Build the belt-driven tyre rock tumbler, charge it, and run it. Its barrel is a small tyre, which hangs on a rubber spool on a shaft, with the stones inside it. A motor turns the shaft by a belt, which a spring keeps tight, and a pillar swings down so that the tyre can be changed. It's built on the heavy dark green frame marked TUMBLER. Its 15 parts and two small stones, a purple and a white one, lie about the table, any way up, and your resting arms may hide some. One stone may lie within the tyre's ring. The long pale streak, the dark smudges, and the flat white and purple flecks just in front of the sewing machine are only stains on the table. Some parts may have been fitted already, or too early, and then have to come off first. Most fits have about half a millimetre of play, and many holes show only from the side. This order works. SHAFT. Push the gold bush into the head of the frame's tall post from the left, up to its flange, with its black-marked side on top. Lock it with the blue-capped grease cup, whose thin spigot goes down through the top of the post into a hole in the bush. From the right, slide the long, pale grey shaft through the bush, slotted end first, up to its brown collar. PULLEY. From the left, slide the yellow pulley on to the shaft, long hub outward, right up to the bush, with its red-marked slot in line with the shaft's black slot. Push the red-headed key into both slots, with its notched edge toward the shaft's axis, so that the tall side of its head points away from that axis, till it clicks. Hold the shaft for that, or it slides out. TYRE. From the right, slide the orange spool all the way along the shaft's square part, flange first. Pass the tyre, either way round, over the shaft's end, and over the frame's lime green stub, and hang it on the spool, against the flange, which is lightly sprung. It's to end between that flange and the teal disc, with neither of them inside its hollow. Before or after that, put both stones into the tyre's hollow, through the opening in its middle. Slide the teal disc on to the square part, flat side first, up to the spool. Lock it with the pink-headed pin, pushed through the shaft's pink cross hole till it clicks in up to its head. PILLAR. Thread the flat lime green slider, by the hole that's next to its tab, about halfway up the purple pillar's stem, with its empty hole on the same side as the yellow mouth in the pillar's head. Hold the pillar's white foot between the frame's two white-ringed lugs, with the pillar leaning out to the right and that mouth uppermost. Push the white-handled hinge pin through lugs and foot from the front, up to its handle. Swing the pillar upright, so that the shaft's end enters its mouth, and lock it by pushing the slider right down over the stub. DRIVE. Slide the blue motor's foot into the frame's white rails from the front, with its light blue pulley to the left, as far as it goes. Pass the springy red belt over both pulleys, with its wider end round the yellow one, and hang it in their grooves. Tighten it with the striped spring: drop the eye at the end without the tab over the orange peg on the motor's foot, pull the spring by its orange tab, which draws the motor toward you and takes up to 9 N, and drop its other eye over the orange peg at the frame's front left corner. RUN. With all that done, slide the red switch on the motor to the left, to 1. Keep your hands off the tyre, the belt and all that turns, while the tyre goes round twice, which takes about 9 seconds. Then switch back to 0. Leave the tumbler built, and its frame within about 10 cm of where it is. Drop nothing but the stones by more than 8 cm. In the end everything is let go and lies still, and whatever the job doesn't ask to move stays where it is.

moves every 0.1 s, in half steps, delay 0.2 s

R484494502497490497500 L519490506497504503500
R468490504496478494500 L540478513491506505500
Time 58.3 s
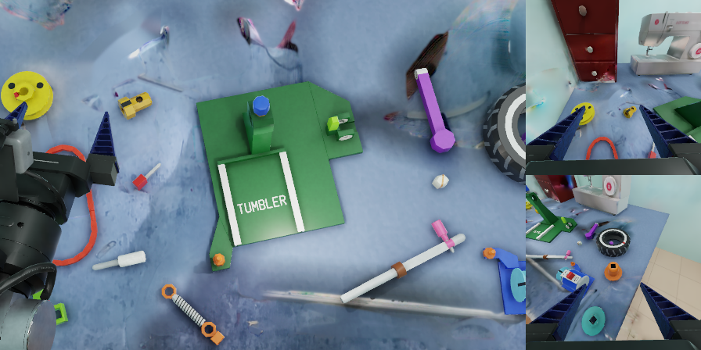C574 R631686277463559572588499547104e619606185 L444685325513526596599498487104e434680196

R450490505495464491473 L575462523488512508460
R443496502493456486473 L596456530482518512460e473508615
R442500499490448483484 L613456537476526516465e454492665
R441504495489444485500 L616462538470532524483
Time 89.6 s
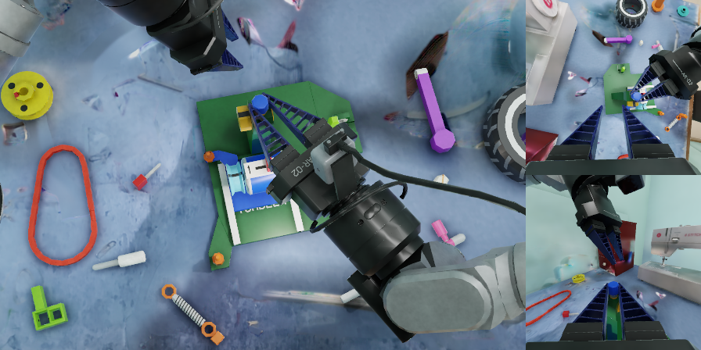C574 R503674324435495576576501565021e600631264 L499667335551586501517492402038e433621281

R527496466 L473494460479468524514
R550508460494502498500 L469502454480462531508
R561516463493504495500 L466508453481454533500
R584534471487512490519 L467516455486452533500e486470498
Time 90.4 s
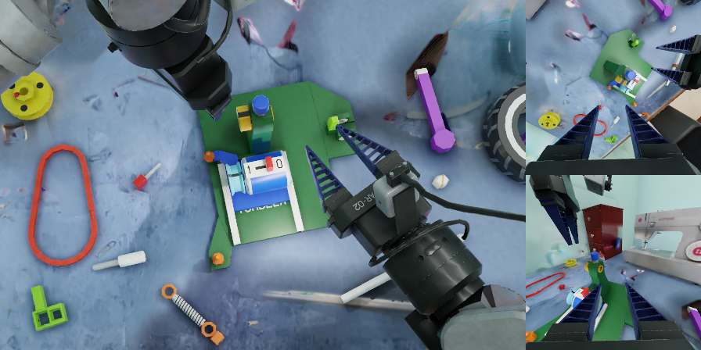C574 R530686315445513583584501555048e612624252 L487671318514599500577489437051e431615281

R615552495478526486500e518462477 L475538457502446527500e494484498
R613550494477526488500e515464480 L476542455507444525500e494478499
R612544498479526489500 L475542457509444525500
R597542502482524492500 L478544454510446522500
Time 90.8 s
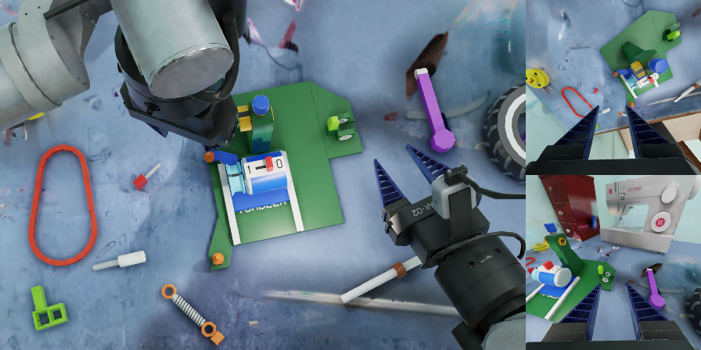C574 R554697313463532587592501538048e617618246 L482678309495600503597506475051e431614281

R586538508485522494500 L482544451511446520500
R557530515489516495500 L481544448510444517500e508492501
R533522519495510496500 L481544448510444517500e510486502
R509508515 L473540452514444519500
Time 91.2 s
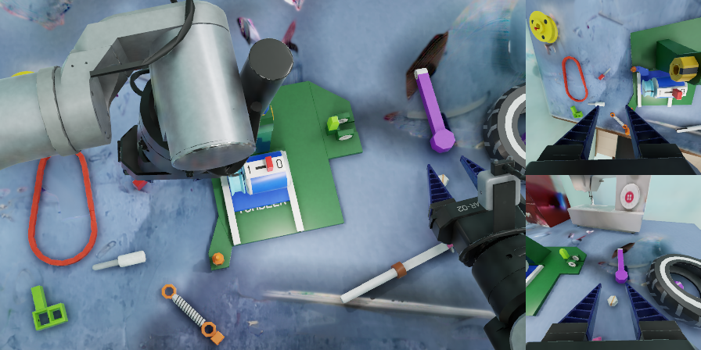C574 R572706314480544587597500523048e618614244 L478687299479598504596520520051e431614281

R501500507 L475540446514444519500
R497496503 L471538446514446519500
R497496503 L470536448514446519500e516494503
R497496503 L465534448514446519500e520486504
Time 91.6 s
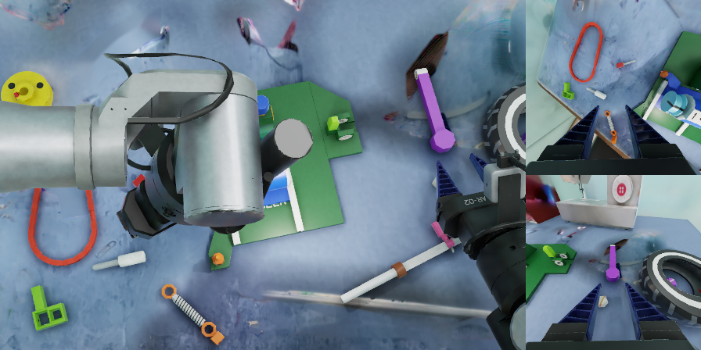C574 R574708316481545587598499521048e618615245 L472695289465594502575527561051e434614281

R497496503 L461528453517446522500
R497498501 L457524453516446524500
L454522454515448526500
L451518457519448528500e523494503
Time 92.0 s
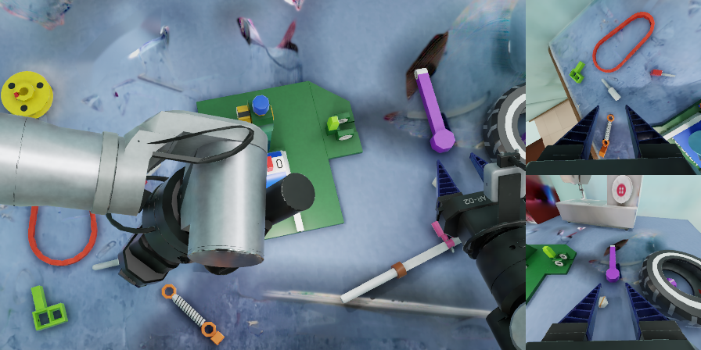C574 R574707316481545588598499521048e618615245 L464701279451587495538526589051e437614282

L451516457520450530500e527486503
L447510467522454531500
L447510467522454531500
L452508471519462528500
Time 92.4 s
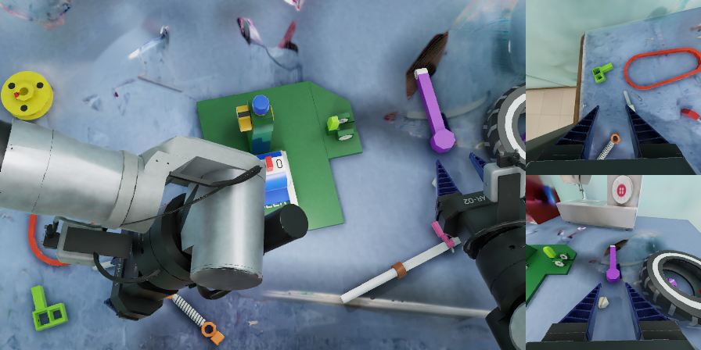C574 R573707316481545588598499521048e618615245 L454704270438577486497515599051e440615282

L458508476516470524500e511504500
L470506483511478515500e508498501
L479504493509486510500
L490502498504494506500
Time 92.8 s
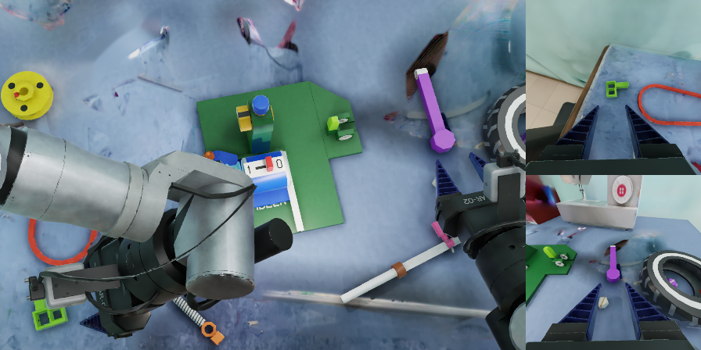C574 R573707316481545588598499521048e618615245 L445705265430568479472501596051e442617282

hold
hold
hold
hold
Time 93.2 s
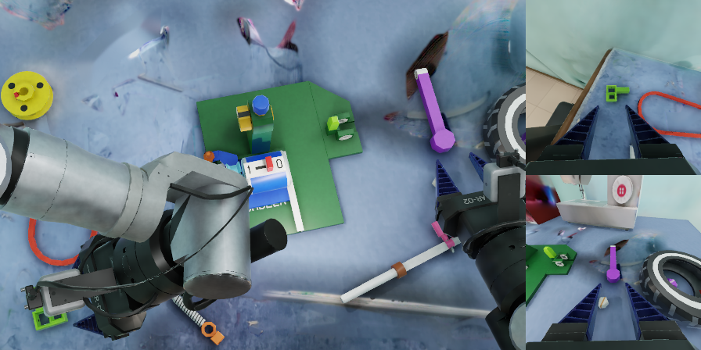C574 R573707316481545588598499521048e617616246 L444705265429566478469498595051e441617282

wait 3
R497510518498502499508 L485516494
R491522535496502498508 L471532487
R489522545501500498505 L463536484
R495522543 L466534488
R499518532 L473526491e468528493
R501514524 L479518493e470528494
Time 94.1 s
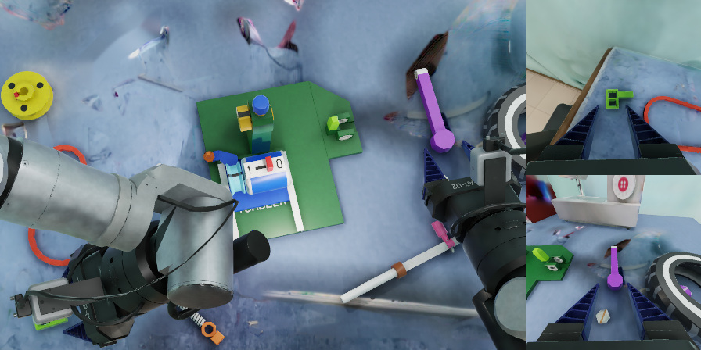C574 R571712323482545587598499521055e615618250 L438712262428566478469498595051e438621282

R501506513498500499460 L493510495501500498460
R502500505500500500460 L498502499501500498460
R506498502500500500460 L502500501501500498462
R506500502500500500471 L502500501501500498476
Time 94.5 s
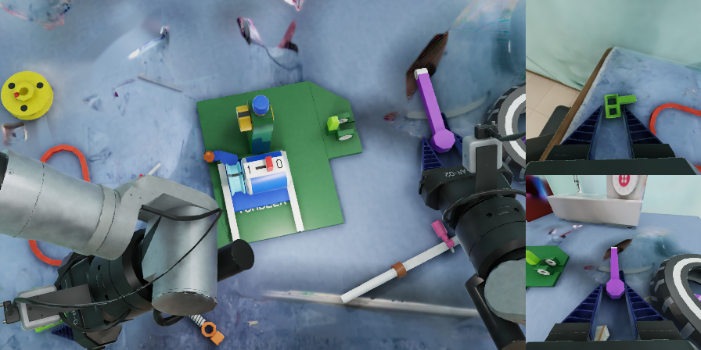C574 R570713326482546587598499521030e613620252 L435714261428566478470499595025e435624281

R506500502501500498471 L502500501501500498476
R506500502501500498471 L501502503501500498476
hold
hold
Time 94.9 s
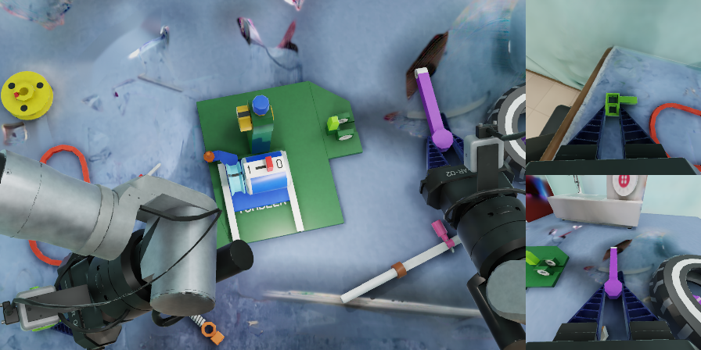C574 R571713326482545587598499521030e613620252 L435714261429567478469499595025e435624281

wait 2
R500478500 L502478501
R500454500 L502456501
R493432495510490487490 L522436509496500494490
R488424488520480474490 L541430517491500485490
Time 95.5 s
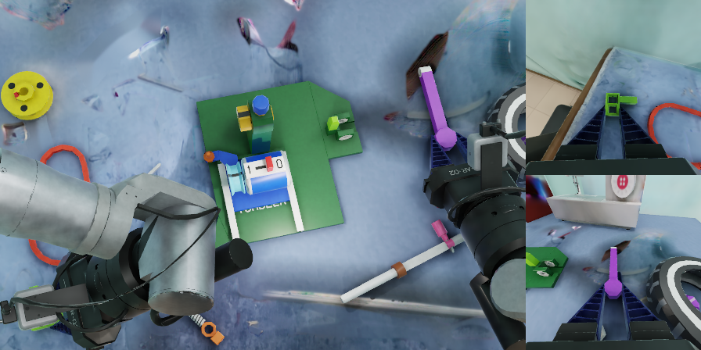C574 R572709326482546587598498521030e614617250 L436711261429567478469499595025e433620281

R485424483526474465490 L568428535488500471490
R484424482531470459490 L586426543485502463490
R481428483534470456490 L597426552486502457490e496434494
R479430482535470454490 L597430552486504455490e499440493
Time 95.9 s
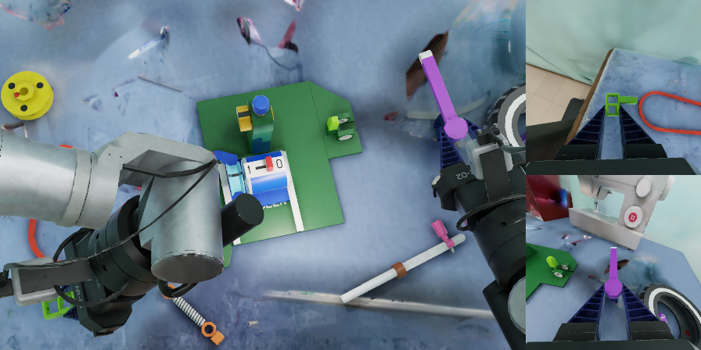C574 R570693324476534591588468535030e617610246 L448696267442577472472514595025e431610280

R477434482535472454490 L596428556490506452490
R477436484536474457490 L596426550489508450490
R476438481538476457490 L594422551491508449490
R476438481540478456490 L592420550494510447490
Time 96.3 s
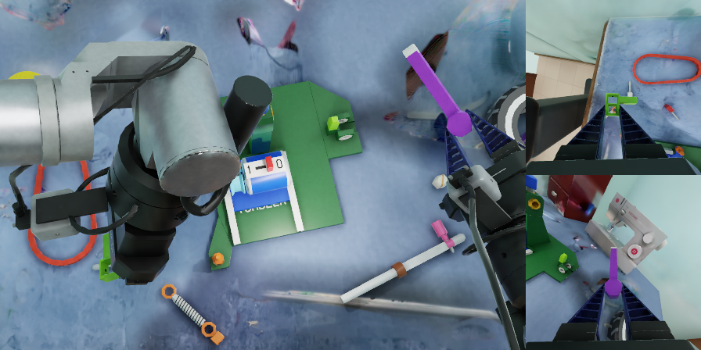C574 R565679321465520592562431538030e619607242 L469682277470589466486532594025e429601279

R473442478540480456490 L588414548497512445490e494472493
R472444475540480456490 L584408547498512443490e496474494
R471444470542482457490 L577402548502514444490
R471444470545484456490 L575400543503516441490
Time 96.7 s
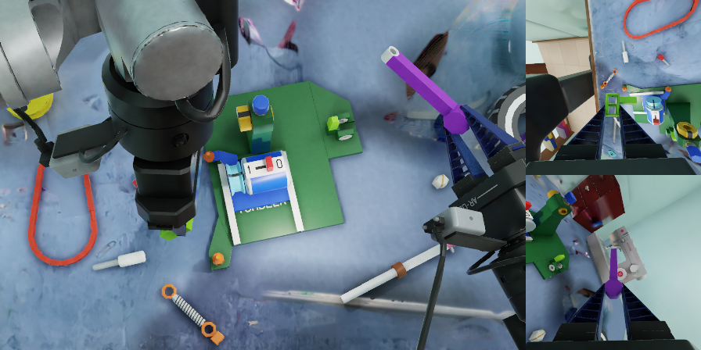C574 R559667316455505589529406520030e620606239 L487665287504593464510536593025e428598278

R468448467546486459490 L571396537506516440490
R468450467547486461490 L564396534508516440490
R469454465547488461490 L555408523509514447490
R472454464550490460490 L547420518511512455490
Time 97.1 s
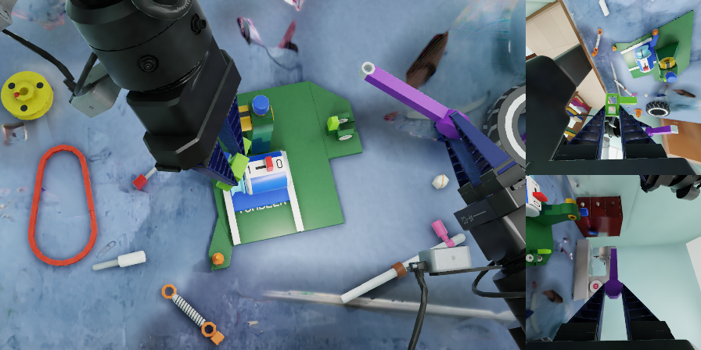C574 R552655310444491582497401487030e620606238 L502644295538586465535521591025e426597277

R472456460551492463490 L537442505508508466490
R472458458552494465490 L531460498505504478490
R473462456555494469490 L516482494502504490490
R474462454556494470490 L507492494
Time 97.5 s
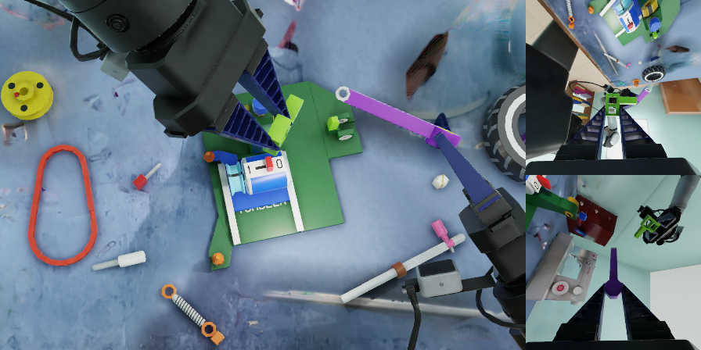C574 R546645301435479573472418451030e620607238 L510632297557576468544505590025e425597277

R476466453558496470490 L502500494
R478466454559498473490 L502500494
R482472455558500477490 L502498496
R484476456556502480490 L502498496
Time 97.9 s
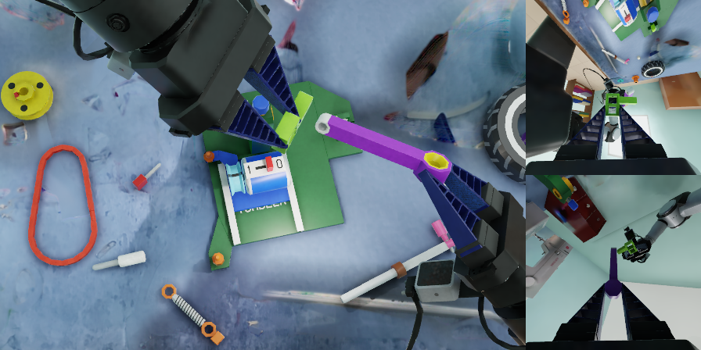C574 R541638291426466558459454421030e620609240 L511631297558575468544504590025e424598277

R489484465545502486490
R493488475536500491490
R495492485527500494490
R498496490517502496490
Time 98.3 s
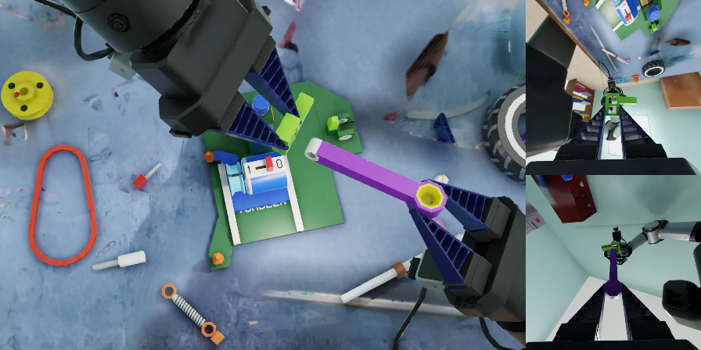C574 R538634283422457546455488412030e619611241 L511631297558575468545504589025e425598277

R498498495509500499490
hold
hold
hold
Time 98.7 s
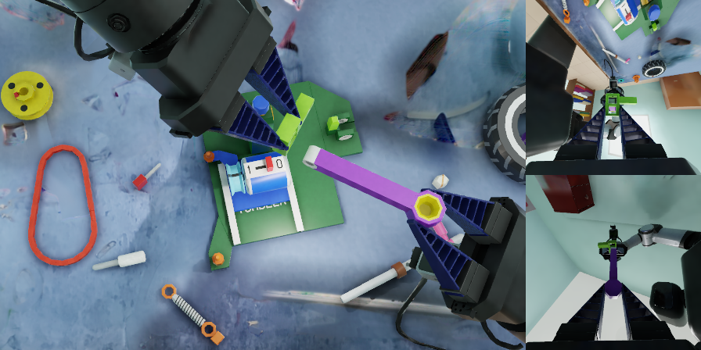C574 R538634282421455542454496411030e619612242 L511631297558575468545504589025e425597277

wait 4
L502500496499496506490
L503498493496492514490
L508500491497496512490
L509502493499498506490
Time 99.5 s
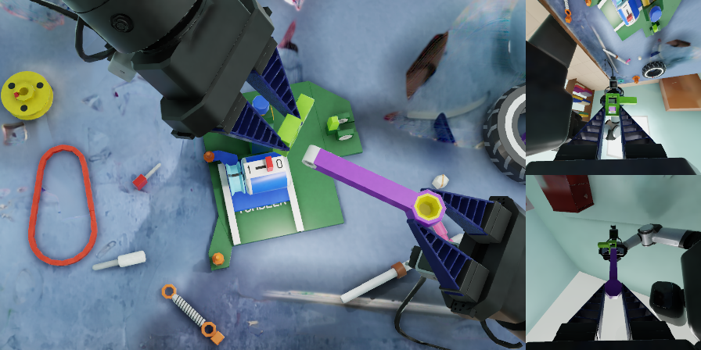C574 R538633282422454542454496411030e619613243 L511630296555577468542508590025e425597277

L505502498
hold
hold
hold
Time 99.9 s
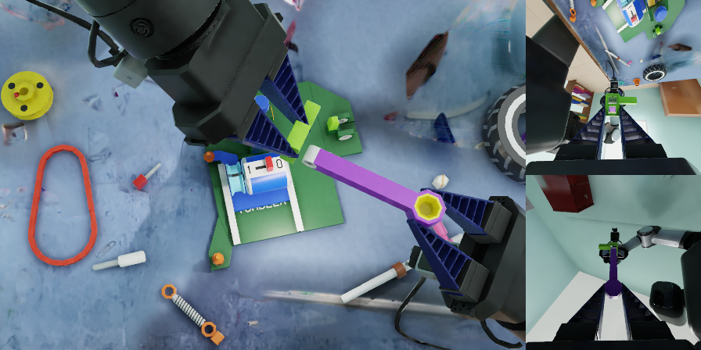C574 R538633282422454542454496411030e619613243 L513630295553578468541509591025e427595277

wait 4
L502502501
L504502500
L508500497
L509500495
L514500493
L519502491
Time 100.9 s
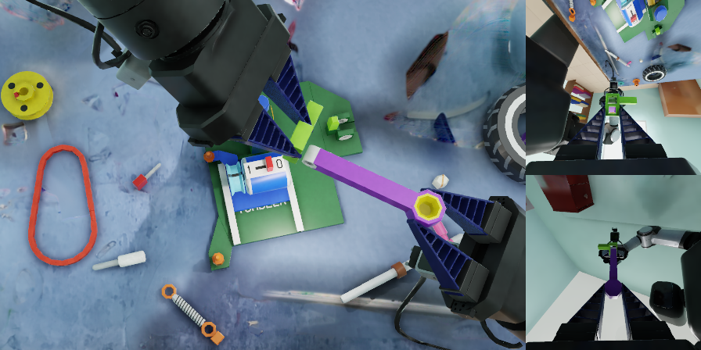C574 R538633282422454542454496411030e619613243 L514630295553578468541509591025e428595277

L517502490
L512500492
L506498496
L505498498
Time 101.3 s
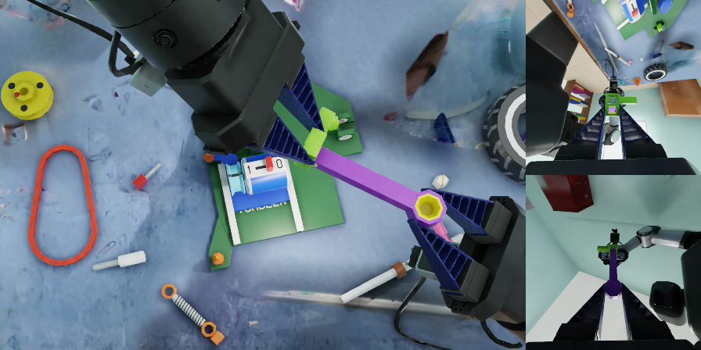C574 R538633282422454542454496411030e619613243 L516631293553579468541509591025e429595277

L503498497
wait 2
L510494496501502498490
L516492494501504498490
L527492488
L534496482
L541496476
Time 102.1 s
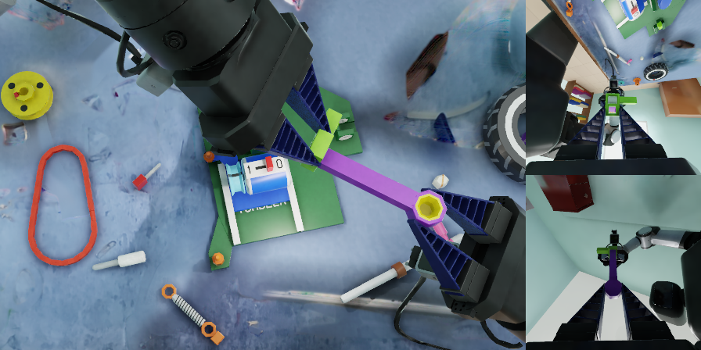C574 R538633282422454542454496411030e619613243 L518630293553579469541508591025e431594278

L540498472
L529500482
L529502482
L521502487
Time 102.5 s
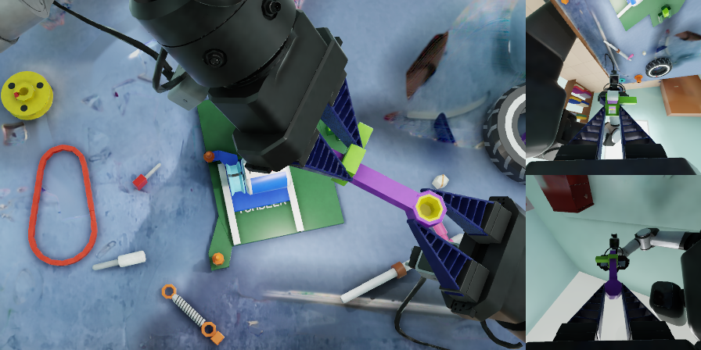C574 R538634282422455542455496411030e619613243 L526630289553578468542508590025e434594278

L515500491
L507500494
L503500497
hold
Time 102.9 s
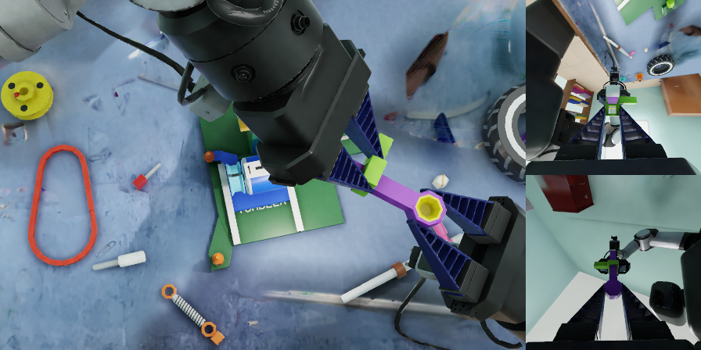C574 R538634282422455542455496411030e619613243 L529630287553578468542508590025e436594279

hold
L501500498500500500514
L501500498500500500509
L498500499500500500507
hold
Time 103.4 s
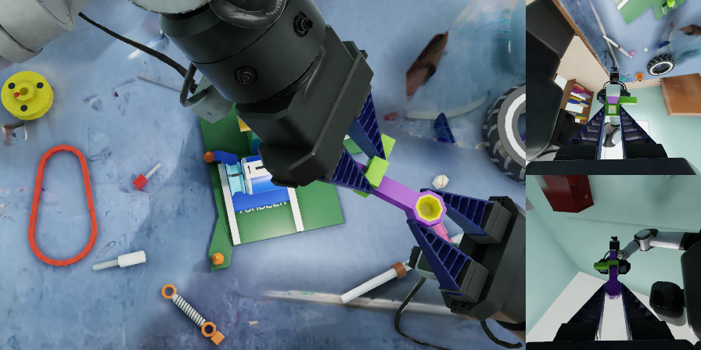C574 R538634282422455542454496411030e619613243 L529630287553578468542508590034e436594279

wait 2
L488484508
L476468516
L464460524
L456464522501498503500
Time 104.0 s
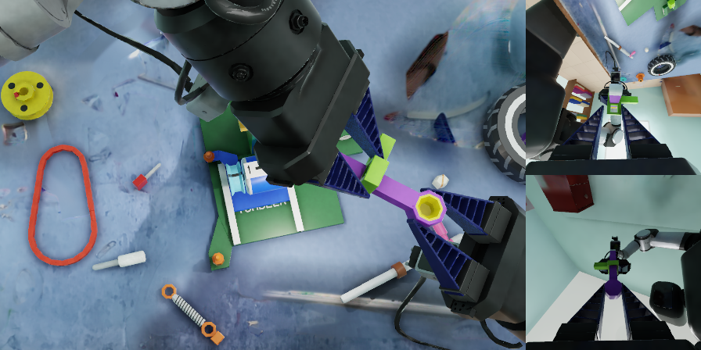C574 R538634282422455542454496411030e619613243 L527628288553578468543509590034e435592278

L430494520500496515500
L408522517499494523500
R503492523489502506490 L398554515499490532500
R505486545477504512490 L398572509499488539500
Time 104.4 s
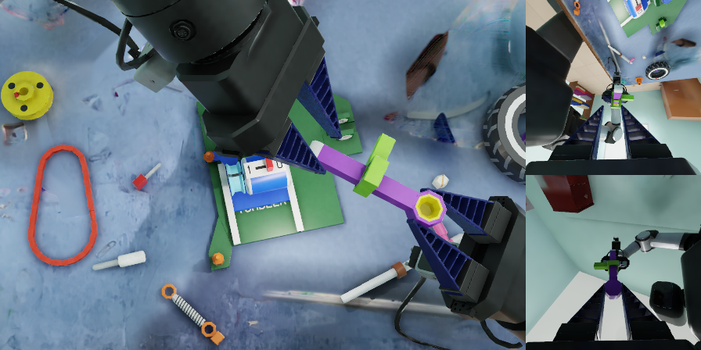C574 R538634282422455542454496411030e619612243 L513626291546583468540513591034e431590276

R508482569465508520490 L403586502498490540500
R510482585458510528490 L408592502498490540500
R514484591453510534490 L414598498497488542500
R514488591451510538490 L419602496496488544500
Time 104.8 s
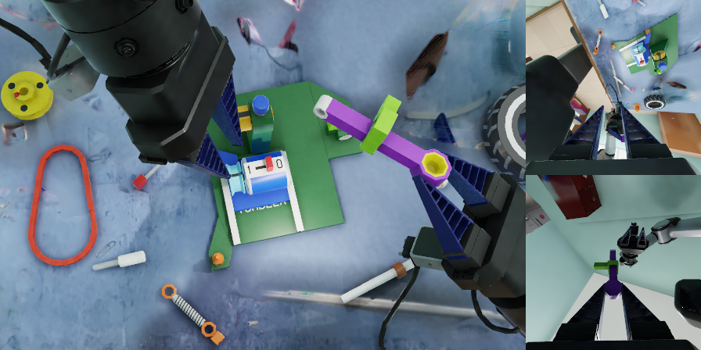C574 R540631296431456558452468418030e618611244 L493642293524593471527523594034e425591275

R516496585452510541490 L425606492496490544500
R515504578453510543490 L433610489496490544500
R514514569453510545490 L443614485496490544500e531518515
R512516564454508546490 L451616483496488544500e544524519
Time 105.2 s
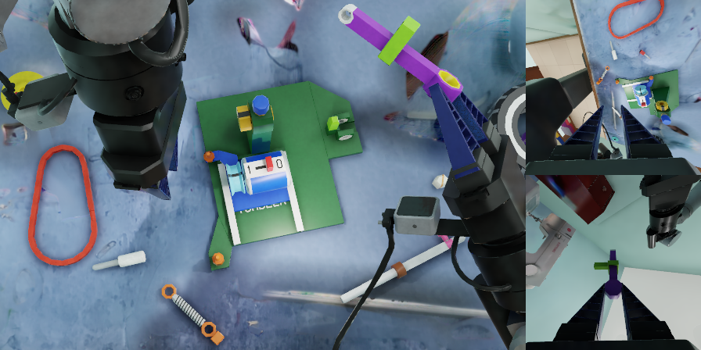C574 R545631315449463578461429441030e617611246 L477663292497595470509530595034e426595276

R510522559454508546490 L459616485498490545500
R510526554454508546490 L467618481497490542500
R505532544456510547490 L478606480497492533500
R503536538457512545490 L485592483498492525500
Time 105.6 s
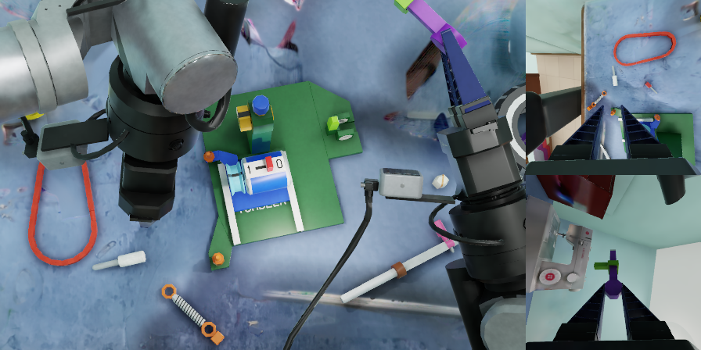C574 R549637328466479592487404474030e615610250 L469687288470589467492532594034e435602280

R499540532456512547490 L492566488499494517500
R498538530458512547490 L491546490500498511500
R494540519459514546490 L495522496
R495542513458518543490 L498508499
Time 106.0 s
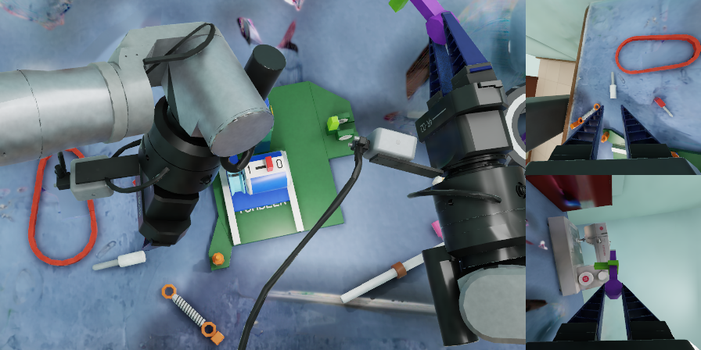C574 R550647336480502598520402506030e613609253 L467701285460585465484531594034e443610282

R491542505458520543490
R492538503460524544490
R493516501478514526490
R494494504498502506490
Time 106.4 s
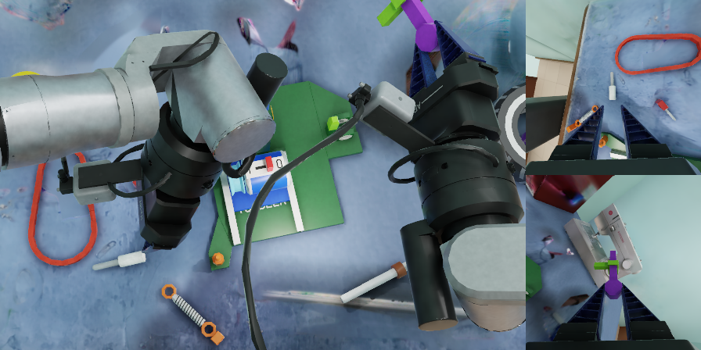C574 R551658337491530595552420530030e610607256 L467702285459584465484531594034e444612282

hold
hold
R503518497482514516490
R507536494463528532490
R502526494461534536490
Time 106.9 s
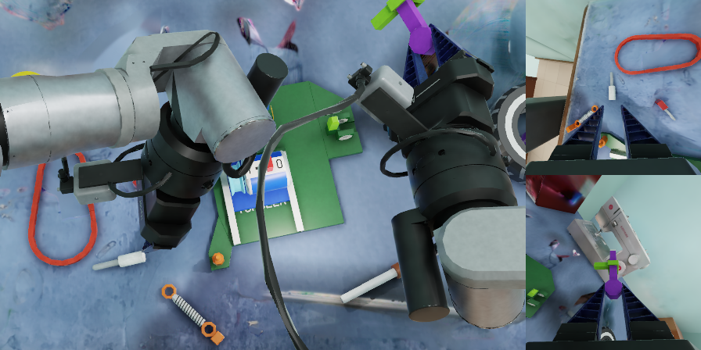C574 R551661336494537593560427533030e608605258 L467702285459584465484531594034e444612282

R503518493464538535490
R505514487465542531490
R506510485466544529490
R503506482466544529490
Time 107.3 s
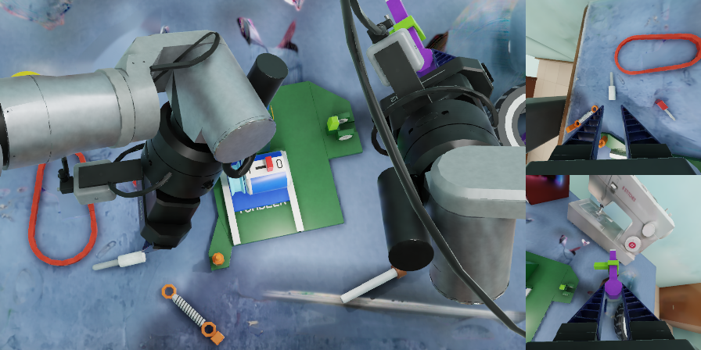C574 R552667333506563578584454530030e605601262 L467702285459584465484531594034e444612282

R502504481465546531490
R495500481466548529490e472468514
R492500479466548529490e472466514
R487498479466546529490
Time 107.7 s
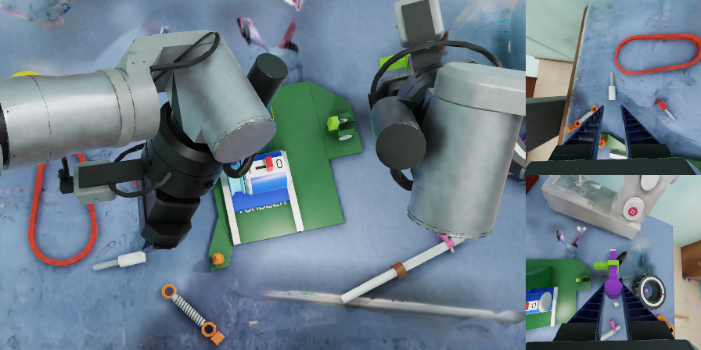C574 R552670327513583554598480508030e600598265 L467702285459584465484531594034e444612282

R485502479466548529490
R477498484466548529490
R474498485465548531490e477492512
R473500491467550532490e480492511
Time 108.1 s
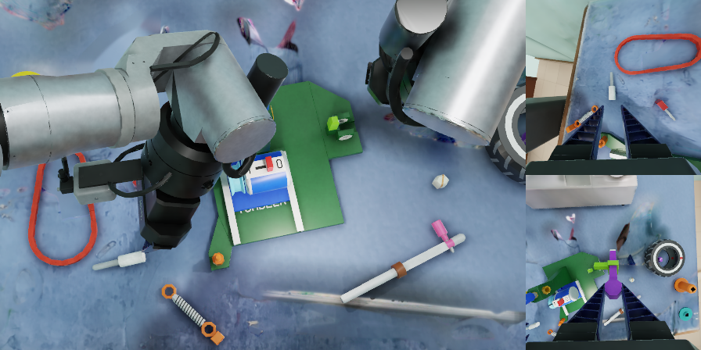C574 R549670321508596526597498477030e595595268 L467702285459584465484531594034e444612282

R475500498470552529490
R474504500470552529490
R475504502468550530490
R479508515470552531490
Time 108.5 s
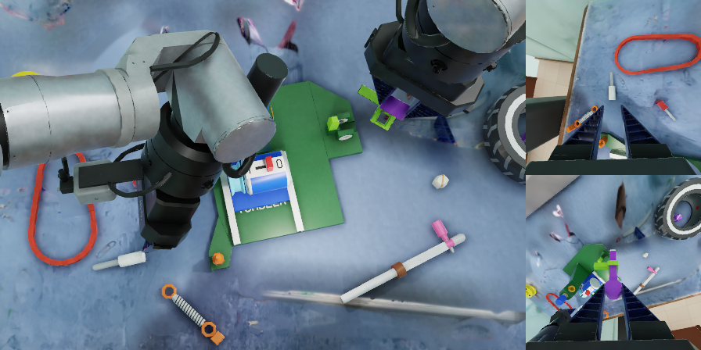C574 R542670319491600503581509443030e591597271 L467702285459584465484531594034e444612282

R482512523470554529490
R490520528471554527490e486526513
R493524532474554526490e486528512
R507530535480548517490
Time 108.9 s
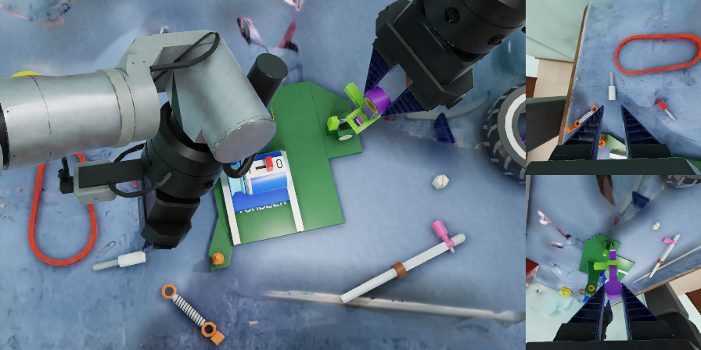C574 R538672322467594488552508415030e589603274 L467702285459584465484531594034e444612282

R507530529483540515490
R505524519487528510490
R503516514492518508490
R499506508496508505490
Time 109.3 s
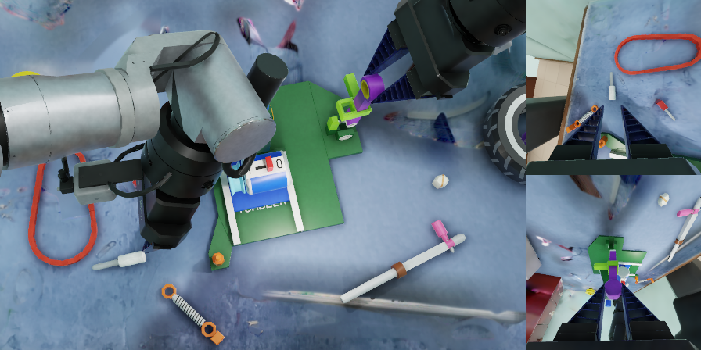C574 R539678328455588488526500403030e587608275 L467702285459584465484531594034e444612282

R500502504
hold
hold
hold
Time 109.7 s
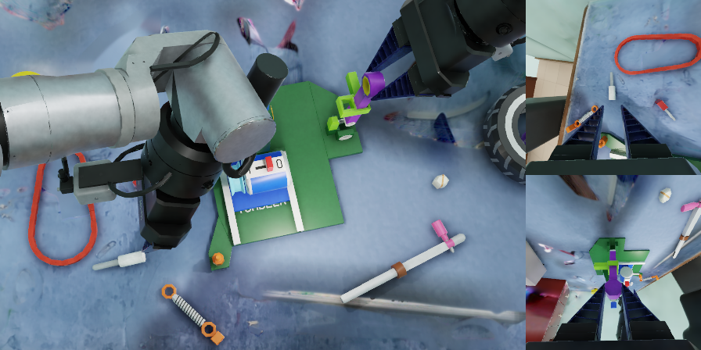C574 R539679329453588488522499403030e586610276 L467702285459584465484531594034e443611282

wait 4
L494518489509496499500
L487536479517492496500
L480542474510496498500
L481540479
L487532486e481534498
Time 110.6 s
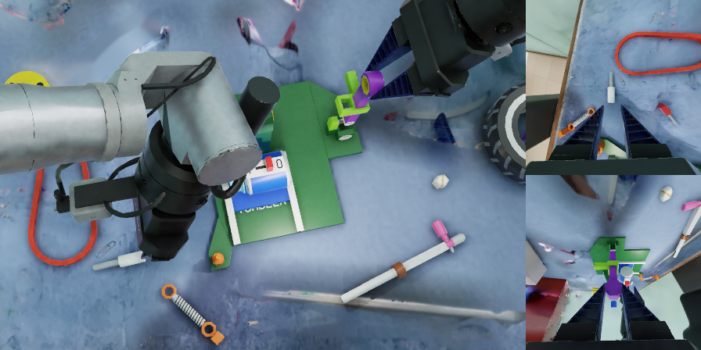C574 R539679329453587488522499403030e586610276 L465708283461587470481524595034e439612282

L489524489e482534497
L499510491498498499494
L501502498500498500494
L502498501500500500488
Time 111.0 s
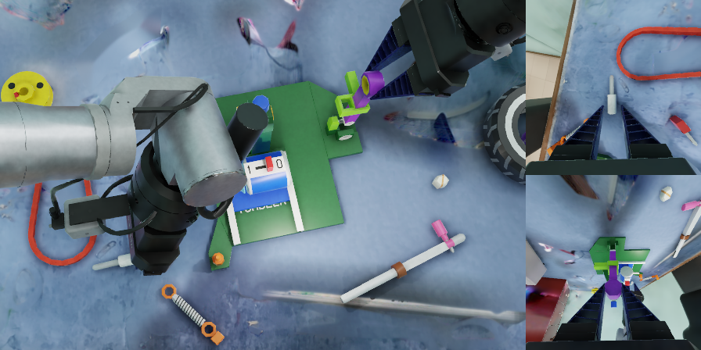C574 R539679329453587488522499403030e586610276 L463713281461587470481524595032e437617282

L503498499500500500488
L503498499500500500488
L502500501501500498490
L502500501501500498491
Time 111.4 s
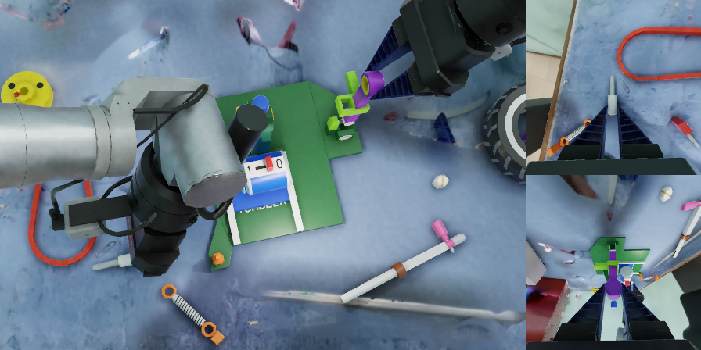C574 R539679329453587488522499403030e586610276 L463713281461587470481524595016e437617282

L500500500500500500492
L500500500500500500495
L500500500500500500495
L500500500500500500504
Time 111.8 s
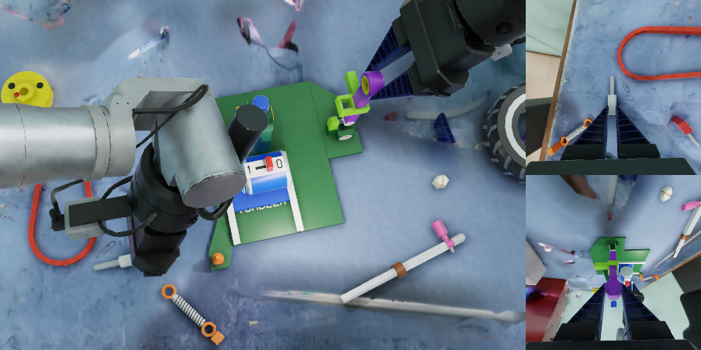C574 R539679329453587488522499403030e586610276 L463713281461587470481524595015e436617282

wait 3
L500476500
L500454500
L513430505503506497500
L525418508508514497500
